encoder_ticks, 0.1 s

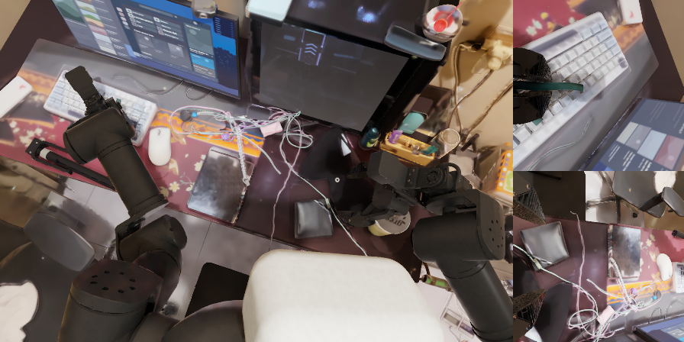R joints -26 -36 36 -127 16 58 82, 375 -56 197, 1 57 -82, 100 0 0, 84. L joints -29 4 48 -84 -11 61 4, 469 636 60, 43 52 -74, 77 -64 -1, 10. Camera 104 65 1052, 30 9 -95, 30 -95 0
1752,1641,2452,600,2234,2706,2985,84,1719,2099,2596,1093,1919,2741,2097,10

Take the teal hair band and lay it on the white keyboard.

1745,1633,2458,598,2216,2709,2971,84,1714,2100,2603,1113,1920,2728,2102,6
